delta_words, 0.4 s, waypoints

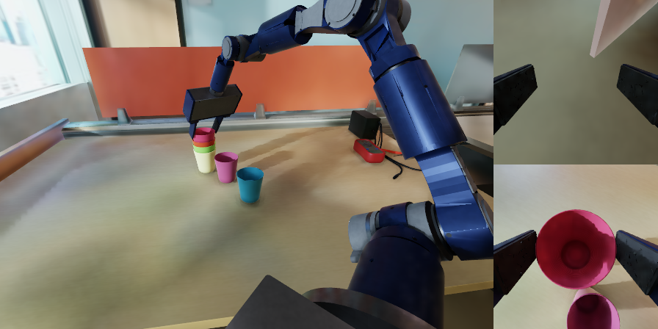R -143 269 737, -35 82 46, 81 1 59, 77. L -637 937 -51, -59 67 44, 60 1 80, 86. Base. Head -53 28. Camera 421, 0 47 88, 100 0 0

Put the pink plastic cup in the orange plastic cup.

R down 2 tipaway 0 open 9 L right 0 tipaway 0 B500500500
